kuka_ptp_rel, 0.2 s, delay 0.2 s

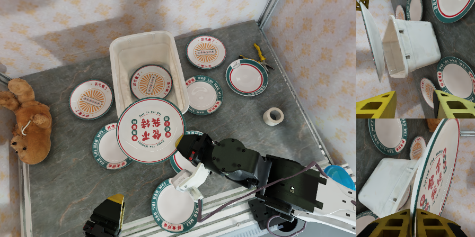R joints 50 70 63 -26 6 -88, 257 -19 270, 61 59 -54, 38 38 84, 4. L joints -45 29 44 -44 -9 85, 166 159 256, 69 -53 -48, -39 28 -87, 35. Camera 177 13 753, 29 -9 -95, -29 -96 0

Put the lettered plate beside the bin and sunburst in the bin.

R: PTP_REL {A1 -1.11, A2 5.01, A3 4.34, A4 0.17, A5 3.02, A6 1.98}
R: GRIP(0.0)
L: PTP_REL {A1 -1.31, A2 1.07, A3 -4.36, A4 2.89, A5 -4.55, A6 -4.22}
L: GRIP(36.1)
